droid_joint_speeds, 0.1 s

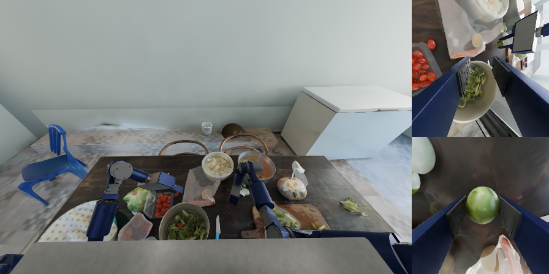R joints -72 111 100 -65 -23 81 113, 492 -178 43, 0 -1 -100, -92 38 0, 44. L joints -95 -104 109 -117 -20 104 -18, 450 131 228, 14 -59 -79, -22 -80 56, 33. Torso joints 692. Base. Camera 115 -2 858, 76 -1 -65, -1 -100 0

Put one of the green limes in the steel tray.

[-0.02, 0.13, -0.14, -0.85, -0.07, 0.80, -0.27, 0.61, 0.00, 0.00, 0.00, 0.00, 0.00, 0.00, 0.00, 0.61, 0.000, 0.000, 0.000, 0.00]
